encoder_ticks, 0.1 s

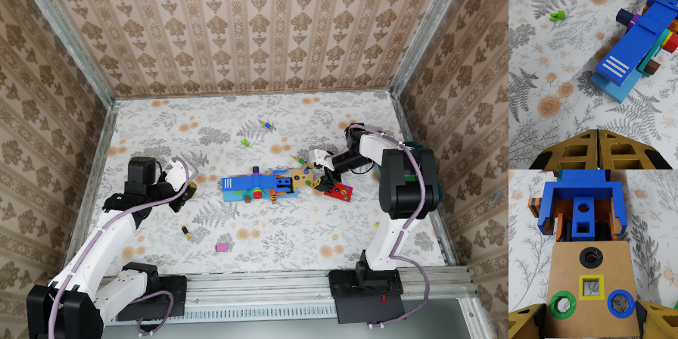R joints -3 109 66 -48 -51 -94, 321 -181 74, -1 77 -64, 100 3 2, 60. L joints -13 58 37 -26 27 28, 261 180 150, 50 -56 -67, -75 -67 0, 0. Camera -138 -9 939, 49 1 -87, -3 -100 -2
2013,3287,2796,1497,1471,978,60,1900,2710,2464,1748,2360,2367,0

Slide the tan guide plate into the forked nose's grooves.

2014,3277,2788,1488,1462,985,46,1900,2710,2464,1748,2360,2367,0
